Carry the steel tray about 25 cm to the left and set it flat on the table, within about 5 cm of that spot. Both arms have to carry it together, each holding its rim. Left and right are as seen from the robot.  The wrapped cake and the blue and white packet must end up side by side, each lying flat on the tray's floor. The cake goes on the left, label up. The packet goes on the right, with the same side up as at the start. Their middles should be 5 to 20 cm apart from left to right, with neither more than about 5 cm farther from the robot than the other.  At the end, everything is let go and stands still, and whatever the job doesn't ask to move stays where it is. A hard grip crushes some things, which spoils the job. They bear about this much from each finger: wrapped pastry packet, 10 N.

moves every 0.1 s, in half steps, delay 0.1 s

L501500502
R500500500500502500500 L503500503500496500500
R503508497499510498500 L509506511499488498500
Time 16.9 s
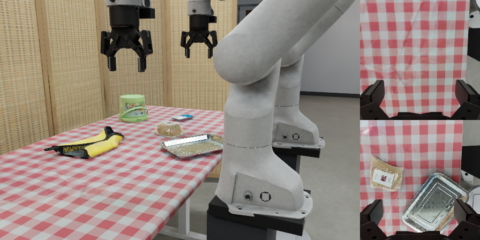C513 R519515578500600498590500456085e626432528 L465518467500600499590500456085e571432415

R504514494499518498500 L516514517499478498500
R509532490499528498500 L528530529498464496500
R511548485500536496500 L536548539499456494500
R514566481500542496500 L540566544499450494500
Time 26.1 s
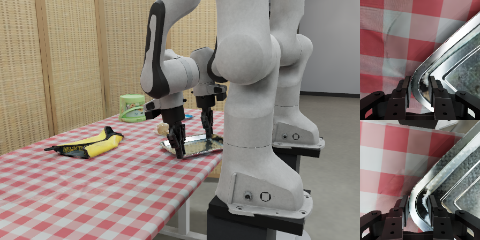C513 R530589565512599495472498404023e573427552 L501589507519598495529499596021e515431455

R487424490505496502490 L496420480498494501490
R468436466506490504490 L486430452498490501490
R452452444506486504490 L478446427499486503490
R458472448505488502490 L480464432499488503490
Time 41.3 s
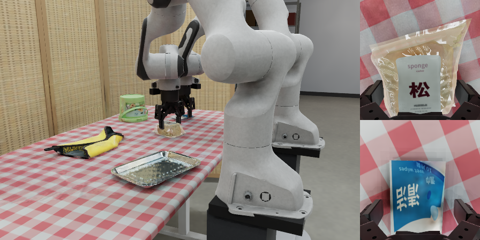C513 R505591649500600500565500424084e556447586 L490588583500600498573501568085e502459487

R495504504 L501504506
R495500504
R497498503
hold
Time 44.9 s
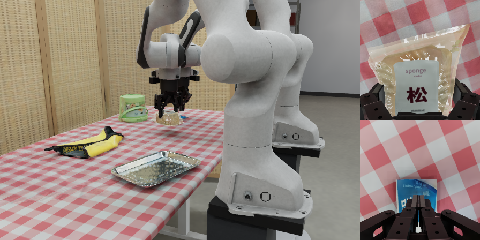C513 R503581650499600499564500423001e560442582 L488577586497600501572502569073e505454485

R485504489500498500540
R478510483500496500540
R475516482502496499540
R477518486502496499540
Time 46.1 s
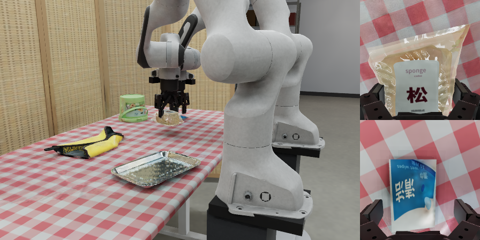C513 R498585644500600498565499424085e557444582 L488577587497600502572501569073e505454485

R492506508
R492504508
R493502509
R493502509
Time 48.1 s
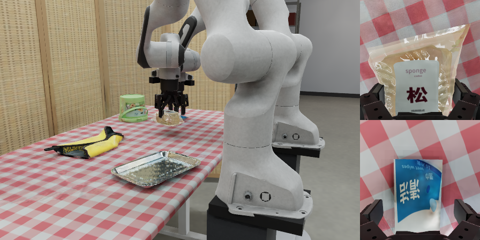C513 R496587645500600500566500425085e555446583 L488577586497600501572501569073e505453485

R497524503
R497522503
R496522502
R496518502
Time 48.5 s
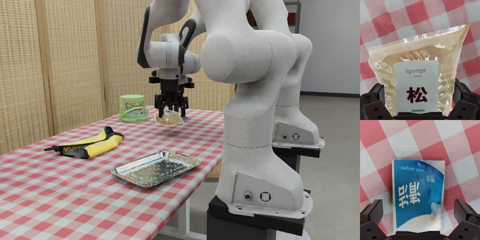C513 R496590646500600500566500425085e554447584 L488577586497600501572501569073e505453485

R498516501
R498512501
R498508501
R496504502
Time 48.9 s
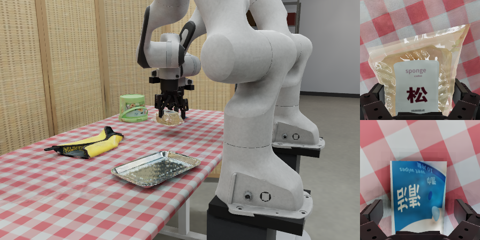C513 R496592646500600500566500425085e553448585 L488577586497600501572501569073e505453485

hold
hold
hold
hold
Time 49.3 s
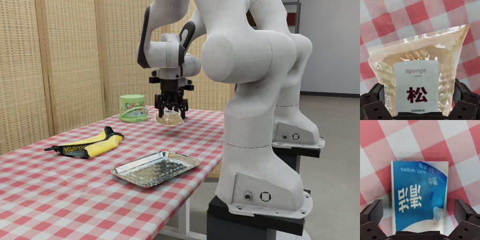C513 R496592646500600500566500425085e553449585 L488577586497600501572501569073e505453485

hold
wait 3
R500500500500502500460
R500500500500502500460
R500502500500502500460
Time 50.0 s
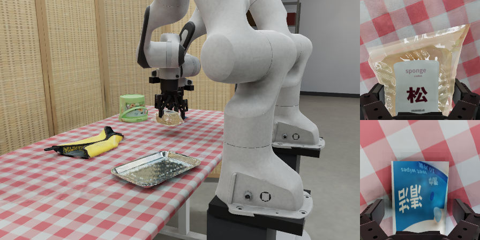C513 R496592646500600500566500424077e553449586 L488577586497600501572501569073e505453485

R500502500500500500460
R500502500500500500460
R501504497500500500460
R503498497500500500460
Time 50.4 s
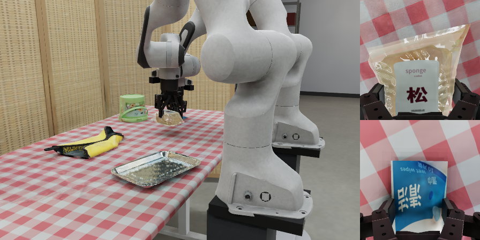C513 R496592646500600500565500424052e553449586 L488577586497600501572501569073e505453485

R503492497500500500460
R503470497
R503450497
R503428497
R504412494
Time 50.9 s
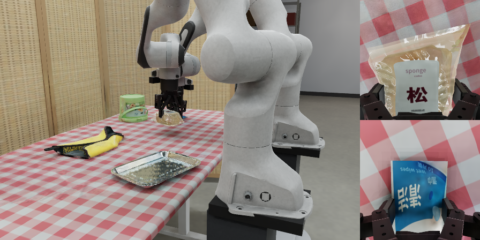C513 R495591647499600501565501424052e553448585 L488577586497600501572501569073e505453485

R509418490
R512434488
R515456485
R516472482
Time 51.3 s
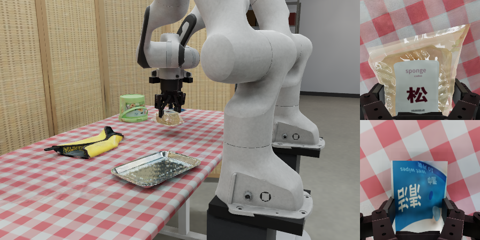C513 R494582648498600502565502424052e556445582 L488577586497600501572501569073e505453485

R518482481496500495490
R518484481496500495490
R516484482
R517482484
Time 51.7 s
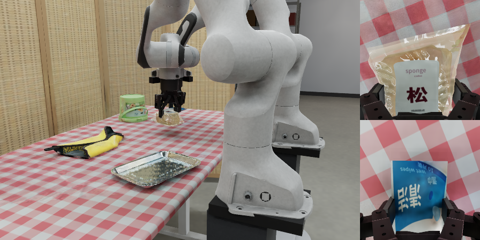C513 R494582648499600501565502424052e557444582 L488577586497600501572501569073e505453485

R513482486
R511484489
R506490493
R503496497
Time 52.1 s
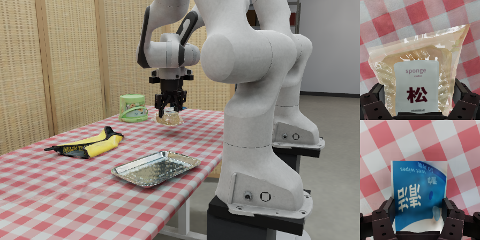C513 R496580646500600500565500424052e558443581 L488577586497600501572501569073e505453485

hold
R500504500
R499504503
R497504503
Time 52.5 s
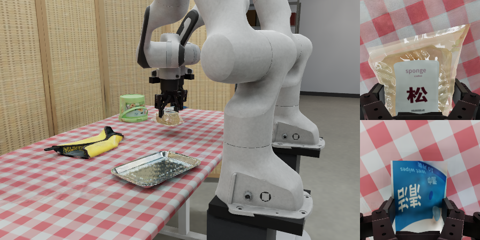C513 R496579645500600500565499424052e558442580 L488577586497600501572501569073e505453485

R497502503
R497502503
R497502503
R497502503
R497502503
R497502503 L499500494
R497502503 L500500489
R497502499500498500490 L496500460
R497502493500496500490 L491500434
R496502480500490500490 L488498410500498500500
R496502469501486502490 L487494399
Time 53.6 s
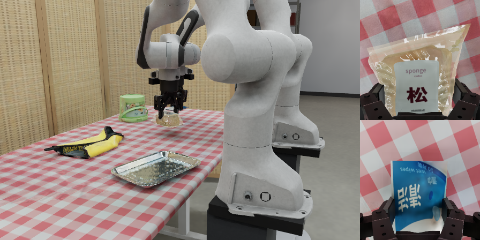C513 R496579645501600500566499425052e558442580 L488578581497600499572502569073e505451483

R498502460501482502490 L488492394
R501500467501486502490 L496492424
R503496462501482502490 L498490425
R505492456502478504490 L499492422506500499500
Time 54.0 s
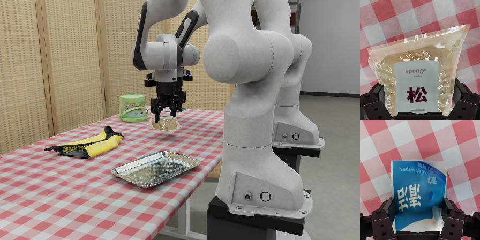C513 R495580641501600499569498428052e558442579 L485578568497600498571503570073e506445476

R507490449502474504490 L497494412506500499500
R506490458502478504490 L496494430506500499500
R507490456502478504490 L496494425506500499500
R506490454502476504490 L498492423506500499500
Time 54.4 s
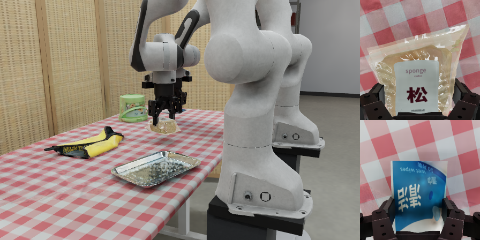C513 R494581635502600499575498434052e559440577 L484578556498600498571503571073e508440470

R508490447502474504490 L498492414506500499500
R508490457502478504490 L500492435507500501500
R507490456502478504490 L499492431507502501500
R506490454503476503490 L499492426507502501500
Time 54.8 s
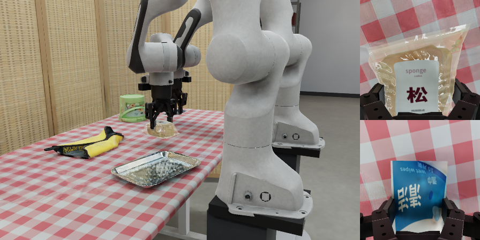C513 R494581628502600499581498441052e559439575 L483578544499600498570502572073e511436464

R507490449503474503490 L499494416
R506490458502478504490 L500494435
R507490456502478504490 L499492431
R507488456502476504490 L498492429505500502500
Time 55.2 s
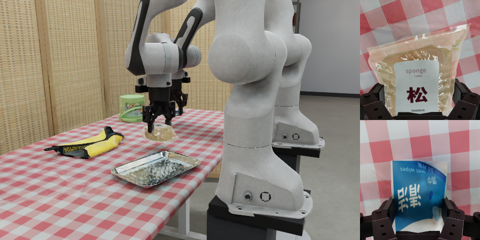C513 R494581622502600499586498448052e560437573 L482578533500600498570502572073e514433459

R507490449502474504490 L498492418
R507490460502480504490 L497492438
R506490458502478504490 L498492434505502502500
R505488456502476504490 L496492430505502502500
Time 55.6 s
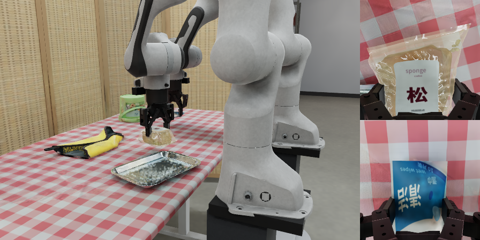C513 R494581616502600499590498456052e561436571 L481578521500600498569501573073e518430454

R506490452502474506490 L496494419505502502500
R507490460502480506490 L495494437506502504500
R508490457502478504490 L493494433506502504500
R507488456503476503490 L492494430504502505500
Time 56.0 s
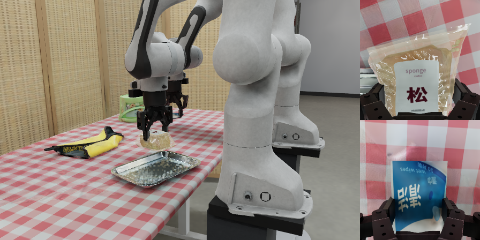C513 R493581609502600499593498464052e561435569 L480577510502600498568500573073e522428450

R506488452503474503490 L489494418504500505500
R505488461502478504490 L490494437505500507500
R504490459502478504490 L488494431505502507500
R506490458502476504490 L488494427505502507500
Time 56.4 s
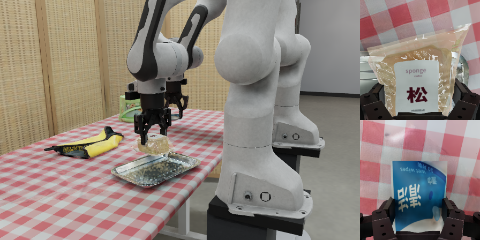C513 R493581603502600499596498472052e562434567 L479577499502600498568500574073e526426446

R506490454502474506490 L485494415504502505500
R506490463502480506490 L487494434502502506500
R506490458502478504490 L485494430502502506500
R506488454502474504490 L485496428502502506500
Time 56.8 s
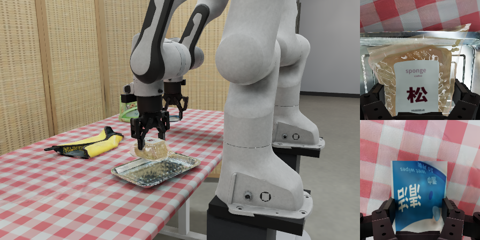C513 R493581597502600499598498481052e563433565 L478577487503600499567499574073e531425443

R506488452502474504490 L486496426502502506500
R505490439502470504490 L485506428502500506500
R503490431502466504490 L486512436503500507500
R504490422502462506490 L490528461503502507500
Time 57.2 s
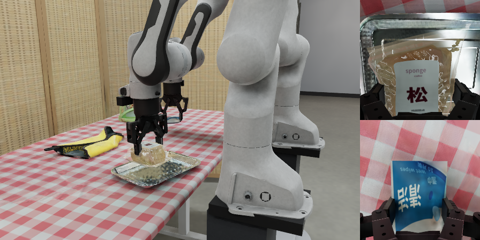C513 R493581589502600499600498492052e563432562 L477577476503600499567499574073e533424440

R503488420502460506490 L491544480502502506500
R505488420502460506490 L493552494
R506488421502460504490 L493560503
R506488423502460504490 L495552509
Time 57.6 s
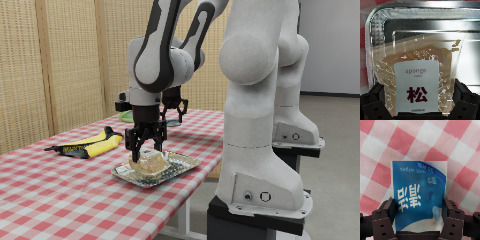C513 R492581576502600499600498509052e564431558 L476581471500600499567500574073e529425440

R505488424502460504490 L496542515
R503490425502462506490 L493528518
R503490425502462506490 L488518518
R503490425502460506490 L486512517
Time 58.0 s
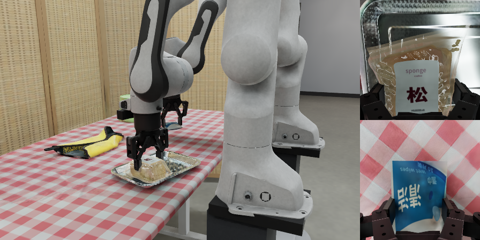C513 R492581564502600499596498526052e564430555 L477586470501600498567500574073e522426442

R503490425502460504490 L487510516
R503490425502460504490 L487510516503500503512
R501490426502460504490 L489510515503502503512
R501490426500460504490 L490510513503502501510
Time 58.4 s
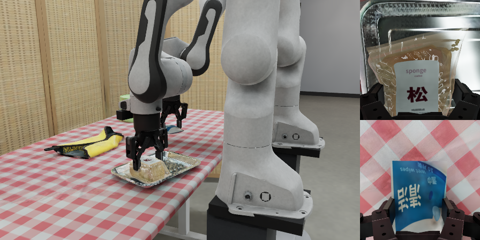C513 R491581551502600500590498543052e564430552 L477587471500600499567501574080e520427442

R501490426500460504490 L495508509
R501490426500462504490 L497506503
R501492426502462504490
R500492428502462504490 L500492500
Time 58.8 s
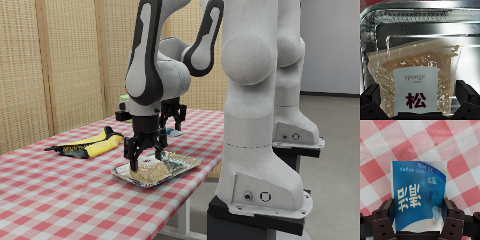C513 R491580539502600499581499558052e563430549 L476588472500600500568500574085e517427443

R497492432502464504490 L502484499
R496494441499470503490 L502468499
R494494450499476503490 L501456497
R489496439499482503490 L495442483
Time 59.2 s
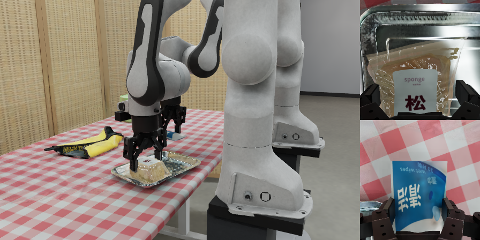C513 R492580528501600500572499570052e563430546 L475587473500600501567499574085e518427443

R488496425499488503490 L489434470
R487498438499492503490 L493444473
R488500427 L486448462
R488500420 L481454450
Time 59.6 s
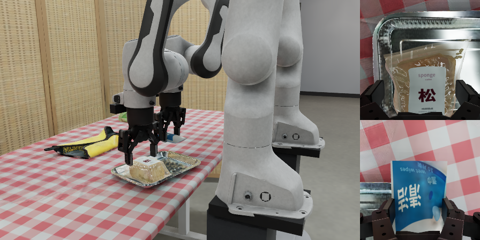C513 R492579519500600501567500574052e562430544 L472581471499600500567500574085e526425441

R487502408 L475456437
R488502427 L484464448
R488502427 L477462447
R488504427 L472458445
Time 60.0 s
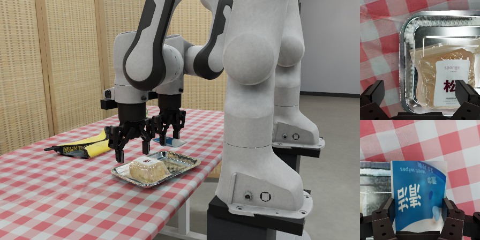C513 R491579507499600500566501575052e560431541 L467577463499600500566501575085e531424438

R488504425 L465456439
R490510430 L459452430
R491516443 L459452429
R491520458 L463454433
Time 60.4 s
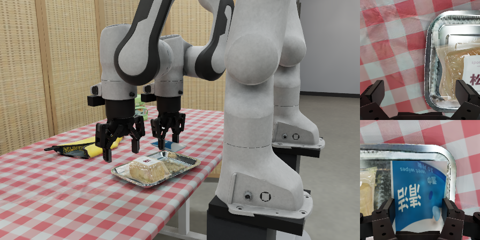C513 R491579497498600500566501575052e557433539 L460573454499600500566501575085e533424435

R490518476 L479462455500504496500
R489526489 L485464465500506496500
R488530498 L491466473500506496500
R489534500 L492466475500506496500
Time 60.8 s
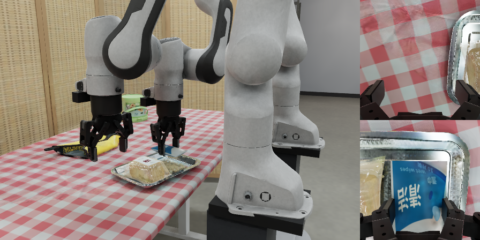C513 R491582493499600500566501575052e554434539 L454569446499600500566501576085e534424433

R488532498 L494466476501506497500
R489526494 L499472483501506497500
R486524493 L507476491501506497500
R486522493 L511478495500506496500
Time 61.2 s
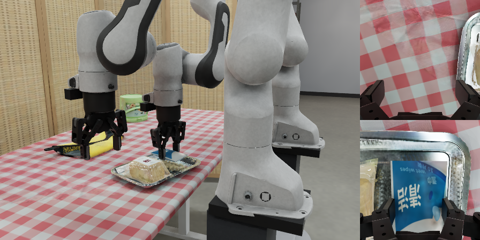C513 R491585494501600501567499575052e551436539 L451567443498600500565501576085e534424433

R486524493 L512480497500506496500
R488524492 L510478498500506496500
R488524492 L510480498500506496500
R488520492 L513480499500506496500
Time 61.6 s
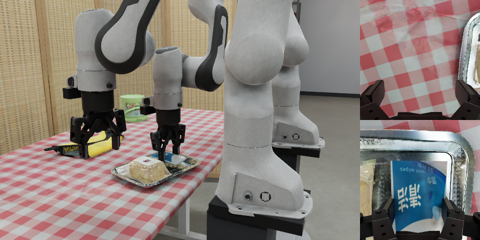C513 R491588494501600501567499575052e548438538 L450566442499600500566501576085e534424432

R486518493 L513482501501506497500
R487512495 L515482500501506497500
R487510495 L515484500501506497500
R487506495 L515484500501506497500
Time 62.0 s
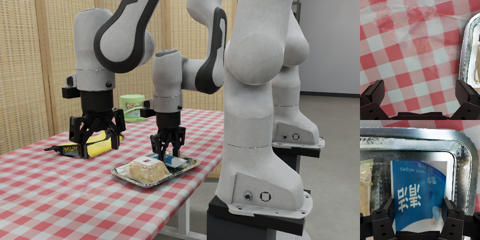C513 R491590493501600501567499575052e547439538 L450566442499600500566501575085e535424432

R487506495 L513484501
R487504495 L510488502
R489506494 L508494503
R491506495 L508500503
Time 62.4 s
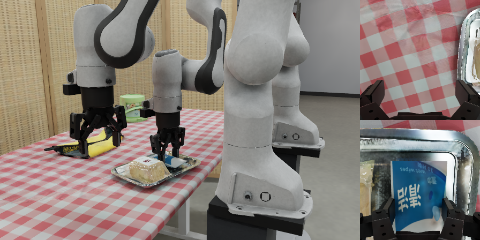C513 R490590493500600501567499574052e547439538 L451564441500600499568501574085e538424432

R494504496 L508504503
R497502497 L506506504
L502504506
L498502505
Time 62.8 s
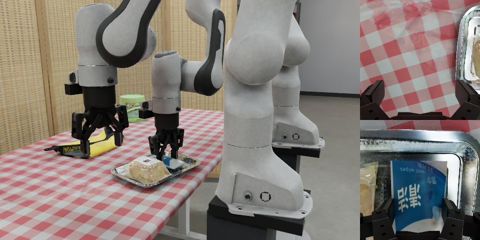C513 R489591493500600500567500574052e546440538 L452564441500600499568500573085e539424432

L496502506
L495502504
L495502504
L495502504
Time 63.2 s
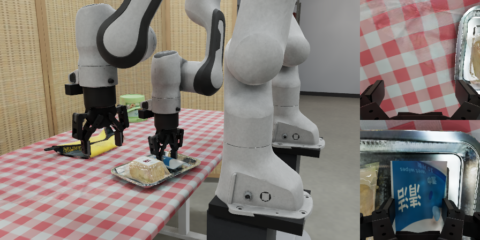C513 R489591493500600500567500574052e546440538 L452564441500600500567500574085e539424432

L497502503
L496502502
L496502500
L496502500
L496502500
hold
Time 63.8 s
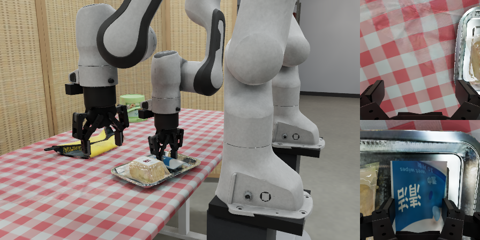C513 R489591493500600500567500574052e546440538 L452564442500600500568500574085e539424432

hold
hold
hold
hold
hold
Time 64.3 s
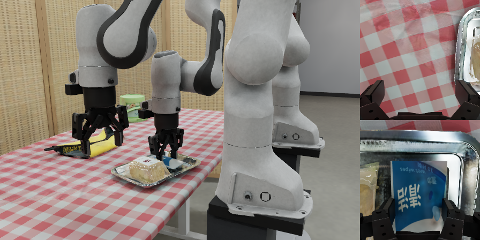C513 R489591493500600500567500574052e546440538 L452564442500600500568500574085e538424432

hold
R501498502500500500520
R501498502500500500520
R501494502500500500520
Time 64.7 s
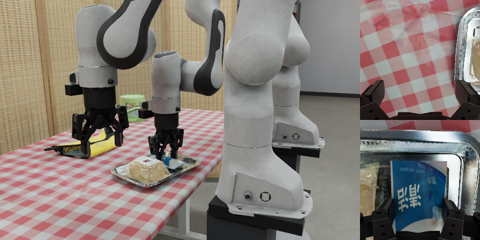C513 R489591493500600500567500574055e546440538 L452564442500600500568500574085e538424432

R501490502500500500513
R501470502
R503450501
R502432510
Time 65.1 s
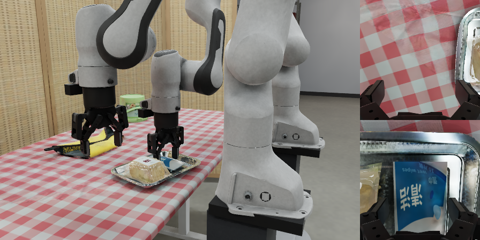C513 R488589492499600500567501574072e547439538 L452564442500600500568500574085e538424432

R503420523
R495416554503498497513
R486416580503498497513
R476418606502496495510
